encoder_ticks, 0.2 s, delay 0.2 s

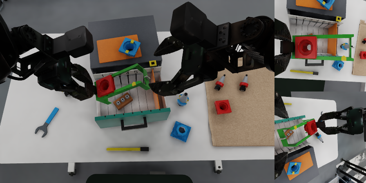R joints -81 -50 48 -125 -67 75 30, 428 -35 383, 22 64 -73, 97 -19 12, 74. L joints -108 56 -91 -120 60 67 -44, 423 136 289, 6 -37 -93, -99 -17 0, 26. Camera 174 -3 850, 39 1 -92, 0 -100 -1
1128,1484,2599,625,1284,2902,2384,74,820,2689,1014,680,2730,2814,1545,26

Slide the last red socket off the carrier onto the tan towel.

1032,1590,2768,745,1418,2803,2561,75,820,2689,1014,680,2730,2814,1545,0
